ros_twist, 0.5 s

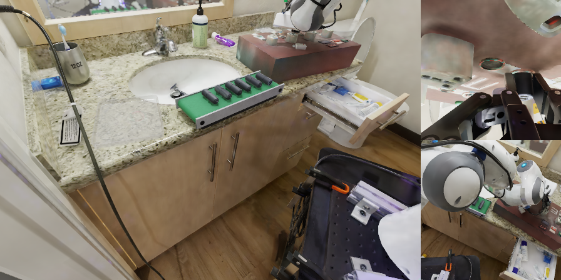R 676 408 108, 70 -2 -71, 2 100 0, 21. Camera -309 314 354, 65 30 -70, 45 -89 4

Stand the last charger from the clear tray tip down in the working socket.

twist: {linear: {x: 0.000, y: -0.001, z: 0.003}, angular: {x: 0.01, y: 0.00, z: 0.01}}
gripper: {position: 0.046}
